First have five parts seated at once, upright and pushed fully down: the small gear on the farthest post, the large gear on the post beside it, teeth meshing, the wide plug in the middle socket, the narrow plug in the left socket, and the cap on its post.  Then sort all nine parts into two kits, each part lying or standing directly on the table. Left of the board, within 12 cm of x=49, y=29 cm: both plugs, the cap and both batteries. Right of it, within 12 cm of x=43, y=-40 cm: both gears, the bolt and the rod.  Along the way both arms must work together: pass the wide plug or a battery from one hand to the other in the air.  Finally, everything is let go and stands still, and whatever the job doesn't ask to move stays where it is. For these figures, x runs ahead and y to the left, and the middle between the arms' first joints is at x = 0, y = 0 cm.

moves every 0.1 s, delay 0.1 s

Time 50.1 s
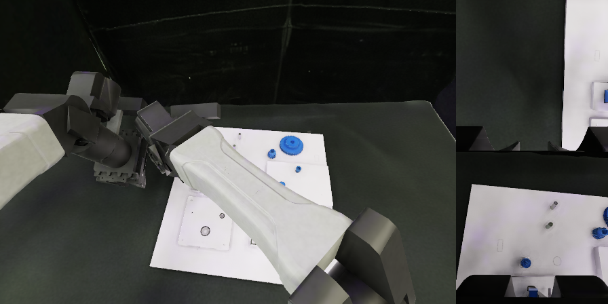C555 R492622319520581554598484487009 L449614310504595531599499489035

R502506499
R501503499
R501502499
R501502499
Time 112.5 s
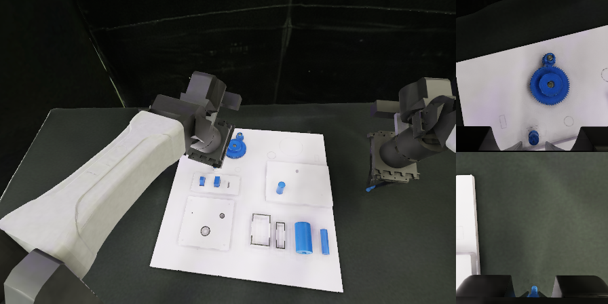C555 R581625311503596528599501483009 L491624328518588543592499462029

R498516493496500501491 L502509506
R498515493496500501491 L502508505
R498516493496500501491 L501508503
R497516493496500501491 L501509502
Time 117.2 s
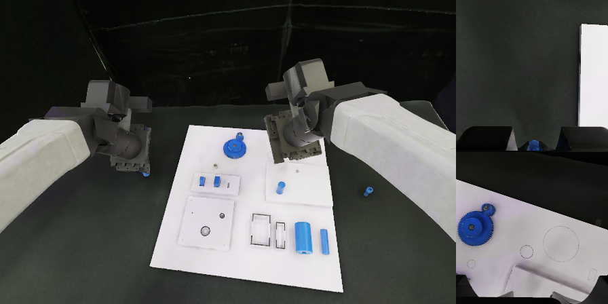C555 R532619327487589544597503522049 L447626325503591542600499493010

R461495522510493502500 L475479506507495500490
R459495524510492502500 L475479505507495500490
R459495523510491502500 L476482506507495500490
R464495520509492502500 L478483506507496500490
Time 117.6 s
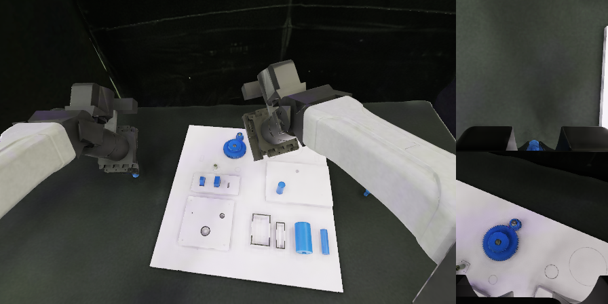C555 R521620331482586548595503530049 L440627325501590543600499499010

R471494518509494502500 L483484507507497501490
R476494516508495502500 L488485507507498501490
R479494515507495501500 L491484508507499501490
R481494514507495501500 L491484508507499500490
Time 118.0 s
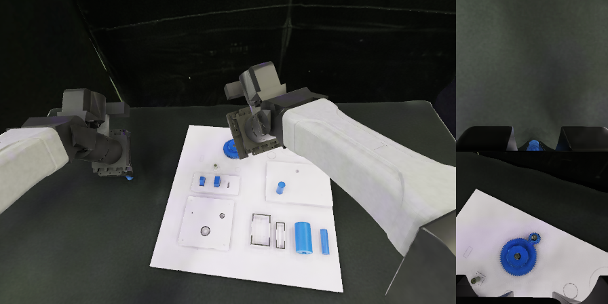C555 R513621334478583551594503535049 L436629324500590543600499502010

R485494512506496501500 L491482508507499500490
R486494510505496501500 L491483508506499501490
R486494510505496501500 L493484508506499501490
R485494510505496501500 L494485508506500501490
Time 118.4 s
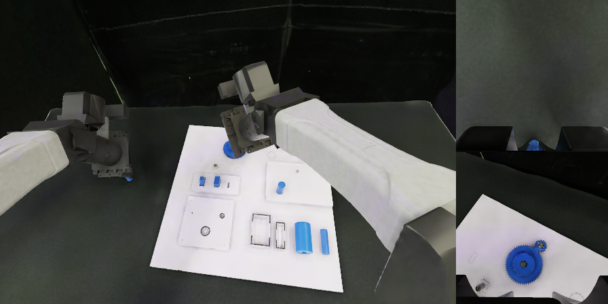C555 R510621336477582552593503537049 L435630325499590544600499503010

R485495508505496500500 L494487507505500500490
R484495509505496500500 L494488506505500500490
R487495508505497500500 L494486507505500501490
R490494508504497501500 L494486506504500501490
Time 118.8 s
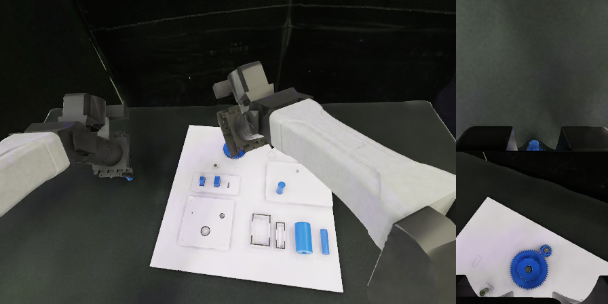C555 R508621337476581553592502539049 L435631325499590545600500503010

R493494507504498501500 L494484506504499500490
R494494507504498501500 L494484506504499500490
R494495507504498500500 L494484506504499500490
R494495506503498500500 L494485506504499500490
R495495505503498500500 L496485506504500500490
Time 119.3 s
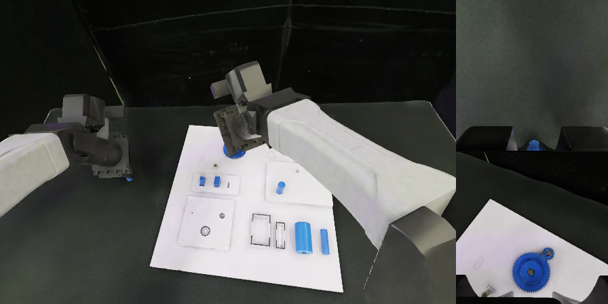C555 R507620338475581553592502540049 L435631325499589545600500503010

R495496504 L498485506504500500490
R497499501 L501487506504501500490
L502490505503501500490
L502496503
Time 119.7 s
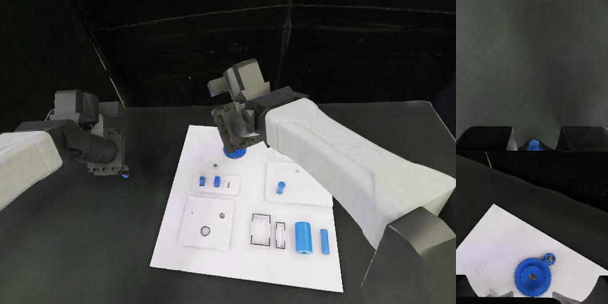C555 R505619339474579555591501541049 L433628326499588547600500504010

L502501501
L502503500
L502503500
L502503500
L501503500
L501503499
L501503499
L501503499
L500503498
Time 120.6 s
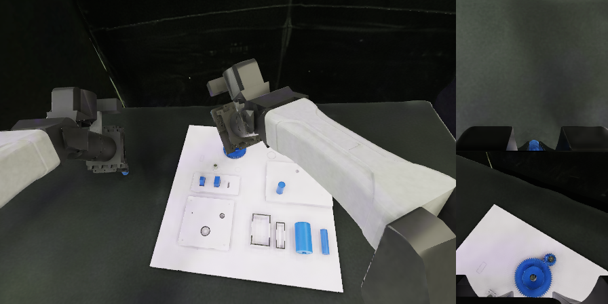C555 R505619339474579555591501542049 L433627327499587549600500503010

L500503498
R498504506 L500506498
R495507512 L501508498
R494508514 L501510498
R497509509 L501513497
R499508504 L500515495
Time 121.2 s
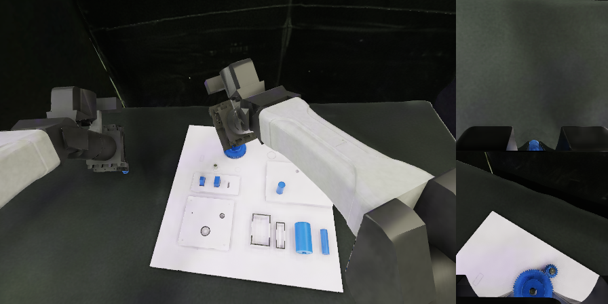C555 R503621344473578556591501542049 L433627328499587550600500503010

R501505501 L500515494497499500490
R502506499 L500515494497499500490
R502507497 L500515495497500500491
R502506497 L500515494497499500490
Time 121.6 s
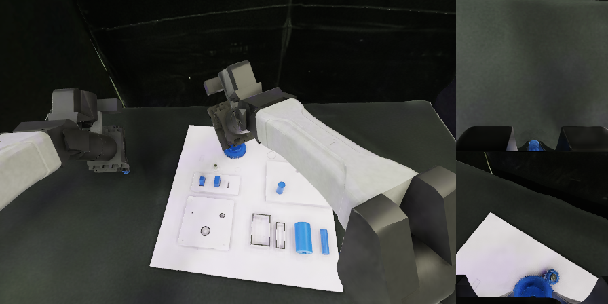C555 R503623345473578556591501542049 L433627328499586551600500503010

R503509497 L500515494496499500490
R503512497 L500515493496499500490
R503512497 L500514493496499500491
R503513497 L500514493496499500490
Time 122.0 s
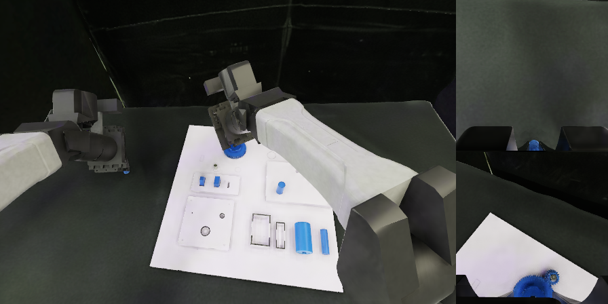C555 R503623345473578556591501542049 L433628328499586551600500503010

R503513496 L500514493496499500491
R504513495 L500513494496499500490
R504512495497501499500 L500511495497500500491
R504511495 L500510497
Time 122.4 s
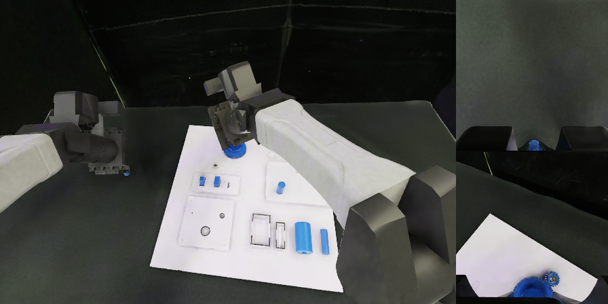C555 R502624345473578557591501542049 L433629327499587550600500503010

R503508496 L500508497
R502505497 L500506499
R502503498 L499502500
R501502499
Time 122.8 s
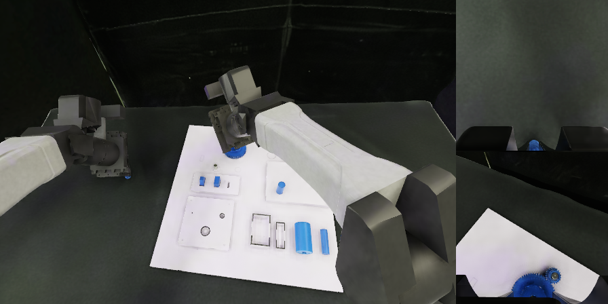C555 R503626344474579555591501542049 L433631326499588548600500503010

hold
hold
hold
hold
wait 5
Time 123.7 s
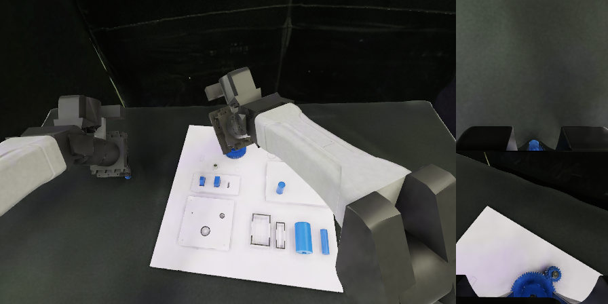C555 R503627344474580555591501541049 L433631326499588548600500503010

R501498501501500500460 L500499500500500500525
R501499501500500500460 L500499500500500500525
R500499501500500500465 L500499500500500500524
R500499500500500500471
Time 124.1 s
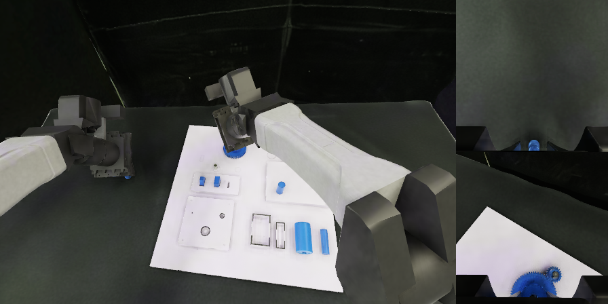C555 R503627344474579555591501541030 L433631326499588548600500503035

R500499500500500500471
R500499500500500500471
hold
hold
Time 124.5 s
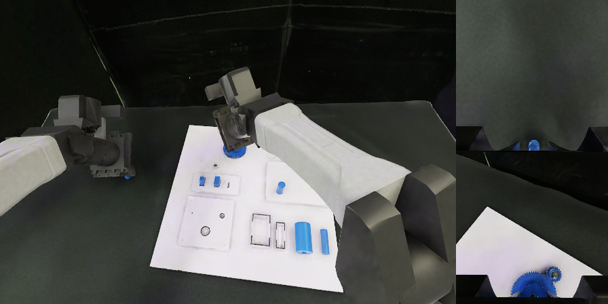C555 R503627344474579555591502541030 L433631326499588548600500503036

hold
R500492500 L500492500
R500486500 L500485500
R500479500 L500477500
R501475499 L500471499
R503468499 L501467497
R504462498 L502464493
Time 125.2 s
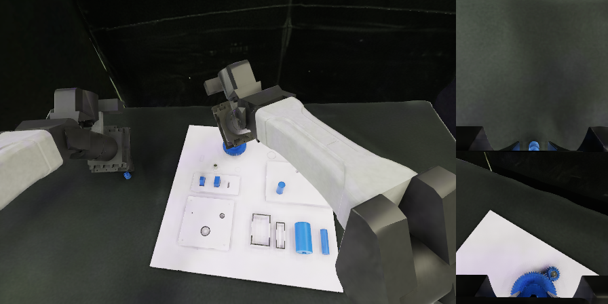C555 R503622344474580555591502541030 L433627328499587549600500503036

R514460496501502500490 L509462490
R525464492500504499490 L515461489500501500500
R541475486498507499490 L525465486
R550475485499509499490 L533468486502502500500
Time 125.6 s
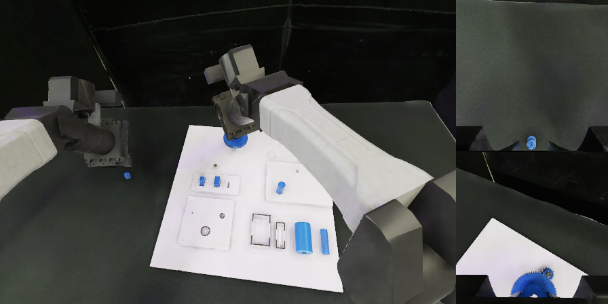C555 R505616345475579555592502540030 L435622328500588548600499502036

R551475486501510500490 L534470487503501499500
R548476490503510501490 L534476485503501500500
R544478492505510502490 L534483483502500500500
R542478494506510502490 L535486483502500500500
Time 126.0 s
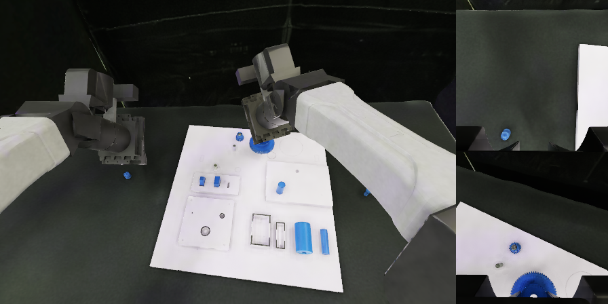C555 R522616339483583553595501530030 L447617326503587549600499496036

R529477499507507503490 L525486488
R529475501508507503490 L525483491504499500500
R532476500508508502490 L526481493506498499500
R539478495507509502490 L531480492506499499500
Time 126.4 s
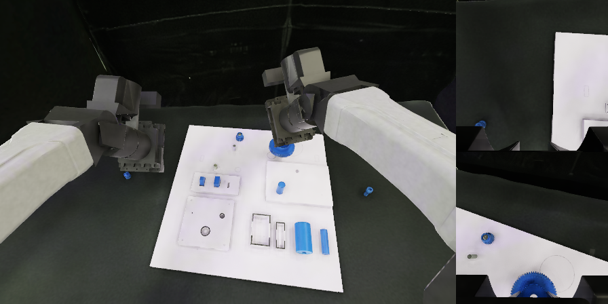C555 R533617337488583554598501521030 L457618321504588548600499493036

R531478498507507502490 L526480494506499499500
R533478498507508502490 L528480495507499499494
R534478498508508502490 L528480495507499499494
R539480495507509501490 L531481493507499499500
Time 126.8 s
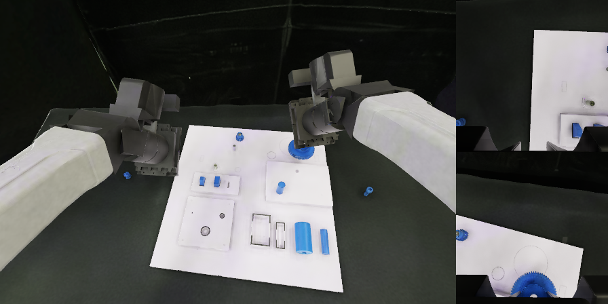C555 R545617335493583555599501513030 L466618319505587548600499490029

R530479497507507501490 L526480495507499499500
R532479498507507501490 L526481495507499499500
R534480497507507501490 L525480496507498498500
R539481494507508501490 L529480495507498498500
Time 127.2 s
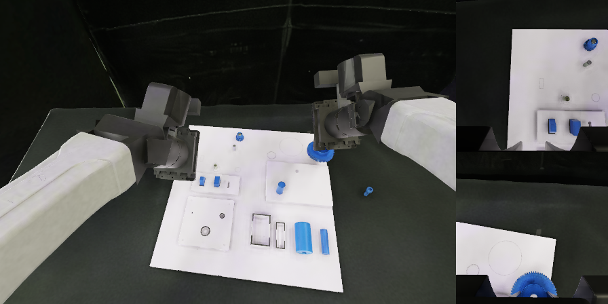C555 R557617333498583556600500504030 L476617317506587550599500487028

R530481496507506501490 L523481496507499498500
R531483496507506501490 L523481497507499498500
R532485497507506501490 L521482498507498498500
R531487496506505501490 L520482498506498498500
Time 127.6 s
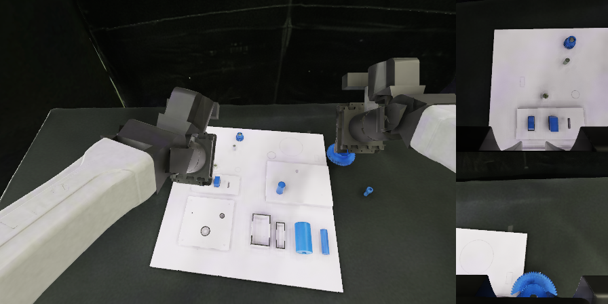C555 R569617331503583556600500494030 L484617314507586551599500485028

R528493497506504500490 L520487498506498498500
R521496498506503500490 L517490500506499498500
R512498499506501500490 L513492502506498498500
R506497501507499500490 L508496502505498498500
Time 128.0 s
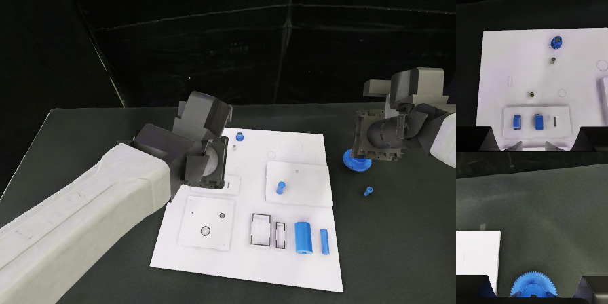C555 R578621328508583555599500486030 L490616313508585553599500484028

R503496504507498500490 L505500501504497499500
R501496504507498500490 L503502500503498499500
R502493505506498500490 L503500500503498499500
R501494504505498500490 L503501500503498499500
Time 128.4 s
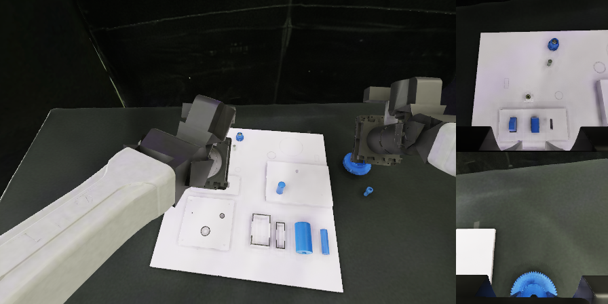C555 R579624328508582557599500485030 L491618313509584554599500484028

R501496503505498500490 L503502500502498499500
R500499502504498500490 L503502499
R500501500503498500490 L502503500
R500501500503498500490 L502505499
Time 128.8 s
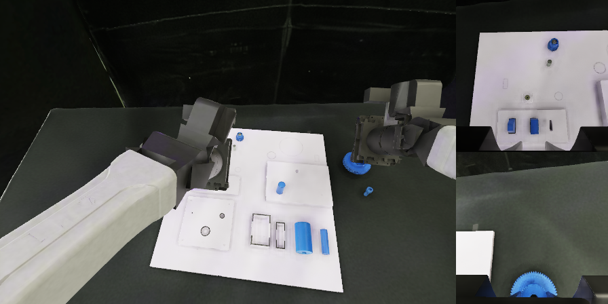C555 R580625329508581558599500485030 L491618314509583555599500485028

R500500501503498500490 L502504499
R500499500503498500490 L502503499
R500498500502498500490 L502501499
R500498500 L502502499
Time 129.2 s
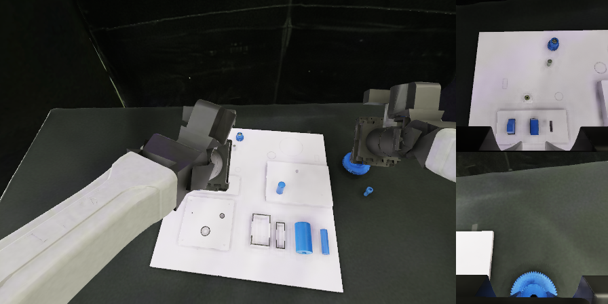C555 R580625329509580559599500485030 L492619314509583555599499485028

R499498500 L502502499
R499498500 L501502498
R499498500 L501501498
R500497499
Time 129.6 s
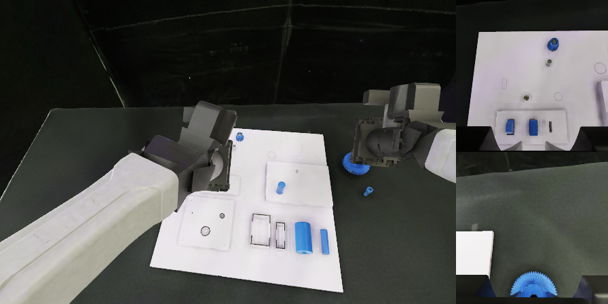C555 R580626329509580559599500486030 L492620313509583555599499485028

R499496500 L500498501
R499495501 L500497501
R498495501 L500497501
R498495501 L500498500
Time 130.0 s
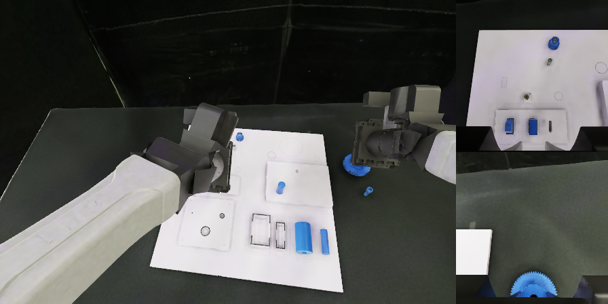C555 R580626329508580559599500486030 L492620313508583556599499486028

R498495501
R499495501 L500498500
R499495501
R500495500
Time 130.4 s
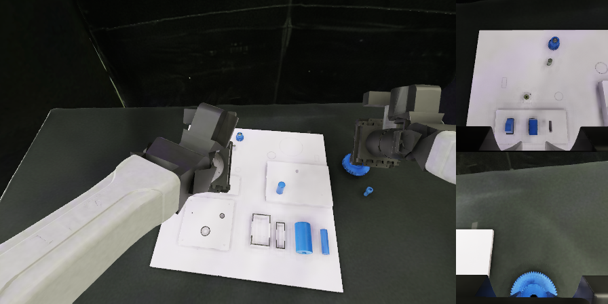C555 R580626329508580559599500487030 L492620313508583556599499486028

R500497500
hold
hold
hold
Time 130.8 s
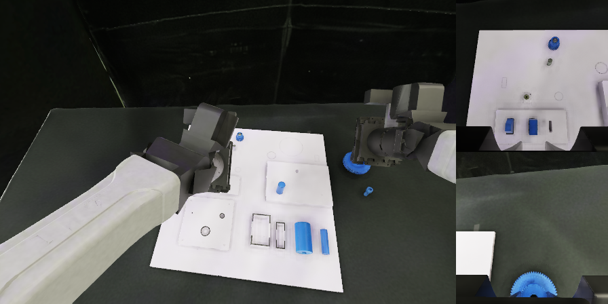C555 R580625329508579560599500487030 L492620313508583556599499486028

hold
R499504500 L500503505
R499506500 L501507510
R499508500 L501509512
R499509500 L501512514
R499509500 L502514514
R499509501 L502513514
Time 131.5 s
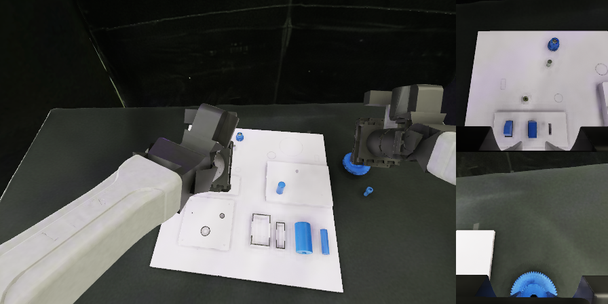C555 R580625329508579560599500487030 L492621314508582556599499486028

R499510501 L502511513
R499511501 L501510513
R499511500 L501511513
R499510500 L500512512
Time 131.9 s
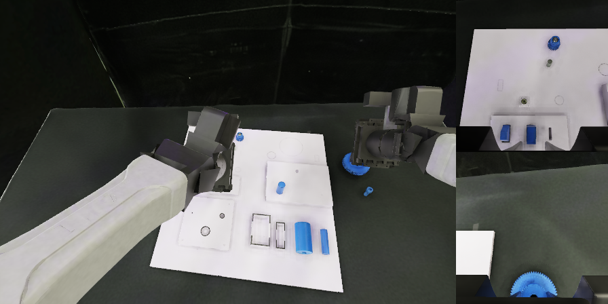C555 R580626329508579561599500487030 L493624315508583556599499486028

R499509500 L500511511
R499509500 L499509509
R499509500 L499508508
R499509500 L498508508
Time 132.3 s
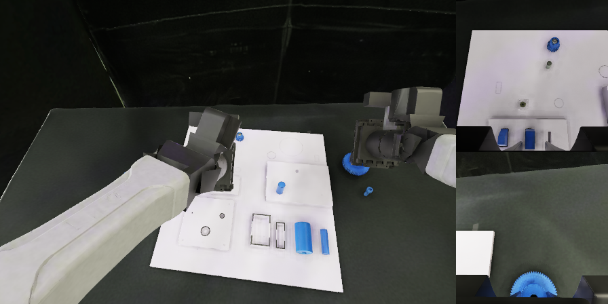C555 R580626329508579561599500487030 L493624316509582556599499486028

R499509499 L498508507
R500509499 L498509507
R500509498 L498507506
R500506498 L500503505
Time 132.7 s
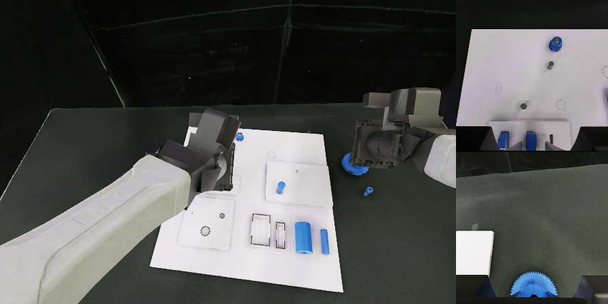C555 R580627329508579561599500487030 L493626317508583556599500487028

R500502499 L501498503
L502496502
L502498500
hold
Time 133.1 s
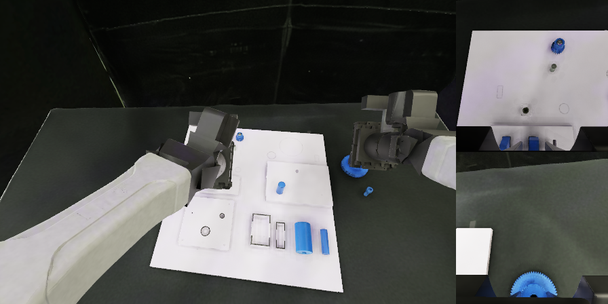C555 R580628329508580560599500487030 L493627318508582556599500487028

hold
R501499501501500500525 L501500499500501500472
R501499500501500500525 L501500499500501500472
R500499500500500500524 L501500499500501500485
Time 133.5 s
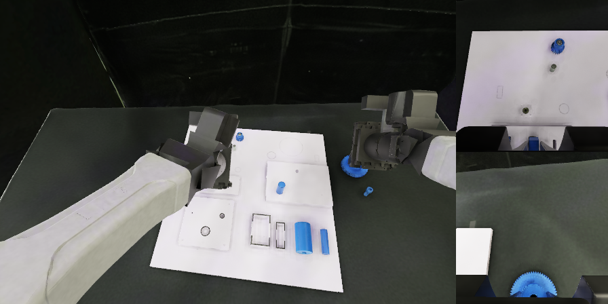C555 R580628329508579560599500487040 L493627319508582556599500486012

L501500499500500499492
L501500499500500499492
L501500499500500499492
hold
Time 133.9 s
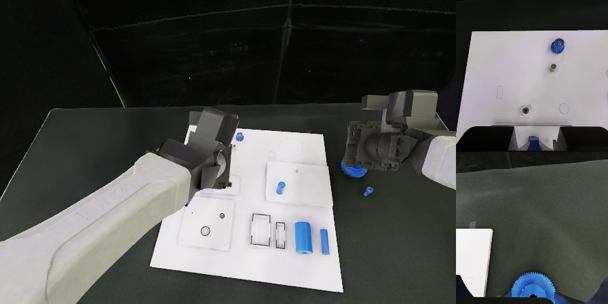C555 R580628329508579560599500487055 L492627319508582556599500486009

R500491500 L501493499
R500482500 L501486499
R499472500 L501479499
R499462501 L501473499
R490458504502498500500 L499462498
R482458504503497500500 L497453498
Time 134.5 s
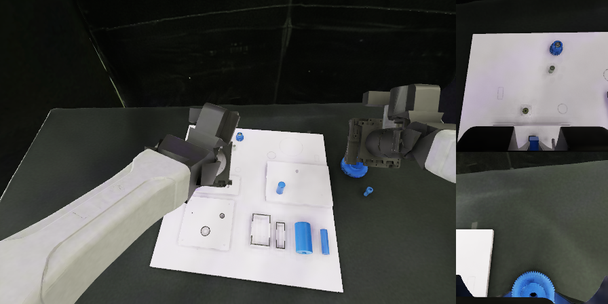C555 R580625329507580559599500487055 L493624319508583556599500485009

R468466505503494500500 L490451496
R457473507503491500500 L479456491
R456479508503491500500 L472464487498499502492
R457482510504492501500 L463475487497499503492
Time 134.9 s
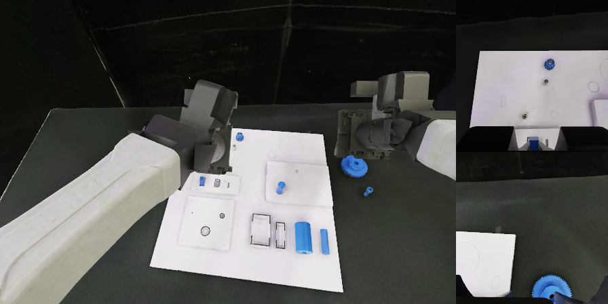C555 R570621332503580560600501494055 L493613321511581558599498485009

R459485511504493501500 L459484487497500503492
R458487513503493501500 L455490486497500503492
R468489512503495500500 L464496484497500503492
R467494513502494500500 L464501485497501503492
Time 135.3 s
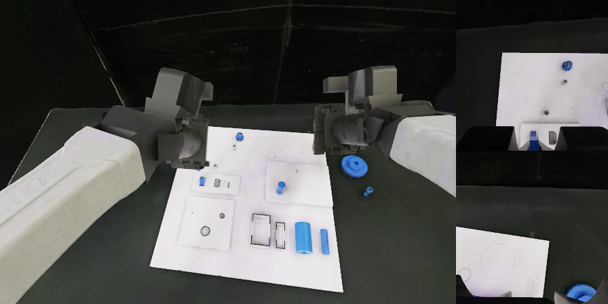C555 R557618334496578563600501504055 L481609321509581558599498487009

R466498511501494500500 L463503487498502502492
R460499513502493500500 L458503488
R466498510502494500500 L465498494
R465496511502494500477 L465496497503501501492
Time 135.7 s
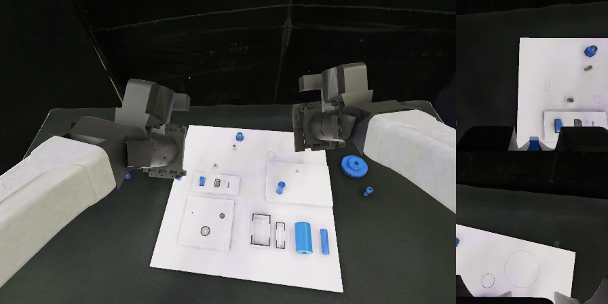C555 R546619337491577563599502512055 L470614317508584554599499487009

R464495515503494500477 L465496497504502501492
R459495517503493500489 L461499494504502501492
R466496512502494500509 L467497495503501501492
R465497510502494500500 L465497497503501501492
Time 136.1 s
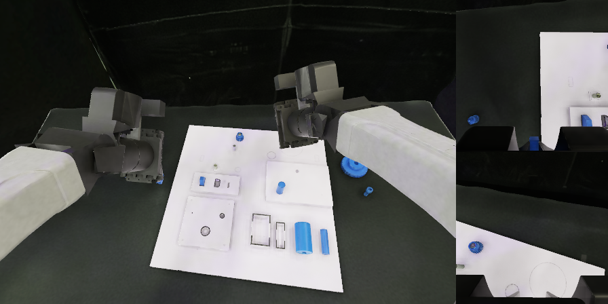C555 R535619341486576564598502520033 L458616317507584554599499488009

R465498510501494500500 L465497497504502501492
R463498511502493500500 L464500495503502501492
R463499509501493500500 L463501494
R467500506500493499500 L468499496503502501492
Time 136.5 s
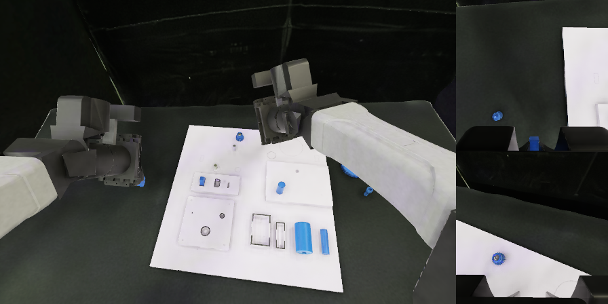C555 R524619345481574564596502527032 L447619316507583555599499488009

R474499506500495499500 L476498496503503501492
R480499504499496499500 L483500496502503501492
R484500501499496499500 L488501496502502501492
R486500500499496498500 L491503496
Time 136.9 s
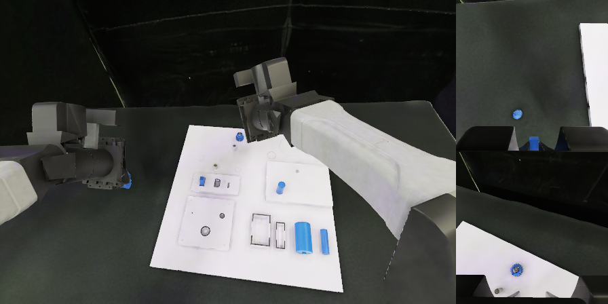C555 R516619347477573565595502531032 L439621317508583555599499487009

R489501499498497498500 L493503495
R489501499499497498500 L494503495
R489501499499497498500 L495504496
R489501499499497498500 L495506495
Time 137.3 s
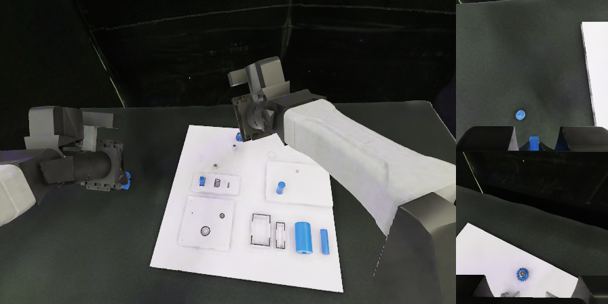C555 R513619348476573564594502533032 L438622317509582556599499486009

R489500500499497498500 L495507495
R489500500499496498500 L495508495
R492500499499497498500 L495506495
R494500498499497498500 L496506494
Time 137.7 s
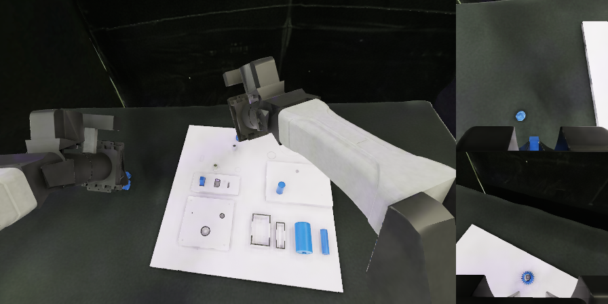C555 R511619349475572564594502534032 L438623317509582557599499486009

R496501498498498498500 L496506494
R496501498498498498500 L496505493
R496500498499498498500 L496505493
R496500497499498498500 L496505493
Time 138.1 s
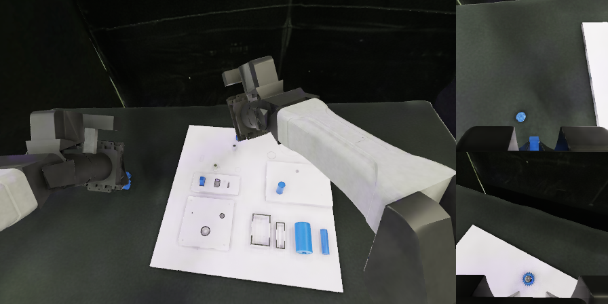C555 R511619349475573564594502535032 L438623317509581558599499486009

R496500497 L496504494
R497500498 L498501496
L498499498
L499498499
